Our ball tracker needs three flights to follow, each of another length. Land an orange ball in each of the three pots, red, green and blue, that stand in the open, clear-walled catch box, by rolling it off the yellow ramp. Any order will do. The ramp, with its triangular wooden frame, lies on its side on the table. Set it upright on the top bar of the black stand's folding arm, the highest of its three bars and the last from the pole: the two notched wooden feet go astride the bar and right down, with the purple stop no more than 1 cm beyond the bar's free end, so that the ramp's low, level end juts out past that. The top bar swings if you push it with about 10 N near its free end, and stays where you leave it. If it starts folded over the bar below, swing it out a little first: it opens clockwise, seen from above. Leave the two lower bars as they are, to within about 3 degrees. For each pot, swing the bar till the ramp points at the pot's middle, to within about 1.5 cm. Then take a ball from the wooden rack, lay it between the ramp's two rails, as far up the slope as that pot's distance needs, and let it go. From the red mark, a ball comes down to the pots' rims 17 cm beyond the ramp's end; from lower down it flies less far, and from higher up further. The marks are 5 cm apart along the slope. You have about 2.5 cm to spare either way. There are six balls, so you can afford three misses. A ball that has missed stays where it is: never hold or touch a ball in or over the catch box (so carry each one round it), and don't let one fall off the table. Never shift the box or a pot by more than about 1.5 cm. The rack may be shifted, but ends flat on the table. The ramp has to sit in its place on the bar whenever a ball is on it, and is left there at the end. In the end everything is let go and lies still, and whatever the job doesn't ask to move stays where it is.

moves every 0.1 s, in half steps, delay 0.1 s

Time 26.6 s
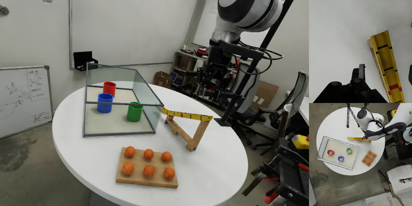C526 R558548377505598481403500474056e601405314

R472580519537444514500
R482568514529458512500
R490540510517476511500e486514517
R494518508508488509500e502504517
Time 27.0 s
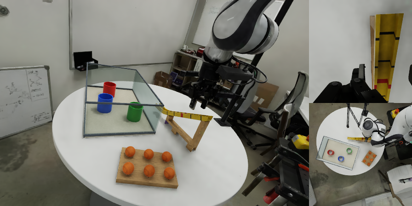C526 R555560379504600498413502451056e595409314

R495500509504494508500
R495490509504496508500
R494488508504498508500
R492488504504498508500
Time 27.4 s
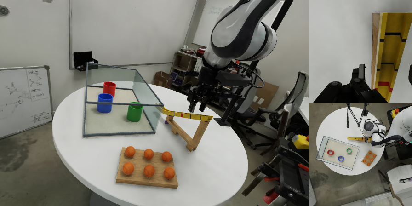C526 R555561380503600499413502450056e593410315

R494488501502498507500
R498490496
R502492494
R502494494
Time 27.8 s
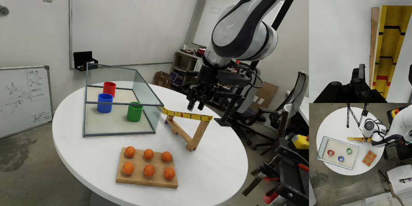C526 R554560380500600500414500449056e595409316

R501498496
hold
hold
hold
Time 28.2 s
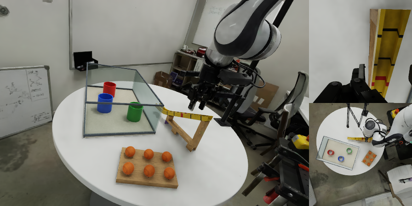C526 R554560379500600500414500449056e596408316

hold
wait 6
R500518503
R500534503
R500550503
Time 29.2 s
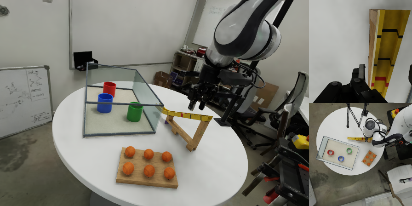C526 R554561379499600500414499449056e595409316

R502560504
R501560506
R497554510
R493536512
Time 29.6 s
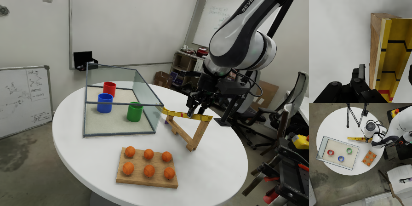C526 R555569378500600500414500449056e591413319

R490520513
R490508513
R489502511
R493502509
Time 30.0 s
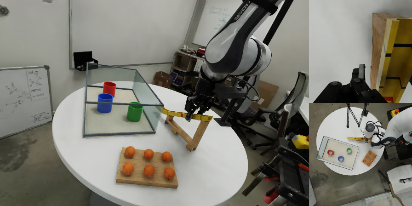C526 R555571379500600500414500449056e589415320

R496502505
R500504500498500499460
R501504498498500499460
R501502496498500499460
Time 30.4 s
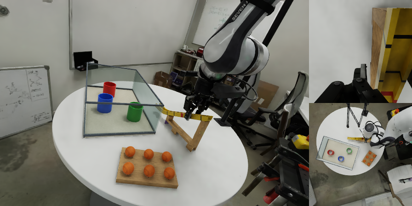C526 R554571380500600501414500449043e589415321

R501500496498500499460
R501498496498500499467
R500498497498500499471
R500498497498500499471
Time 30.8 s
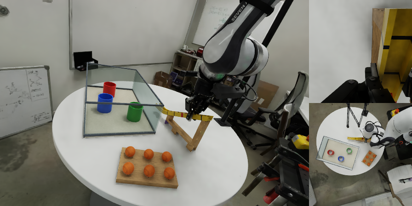C526 R554572380500600501414500449029e589416321

R500498497498500499471
hold
hold
hold
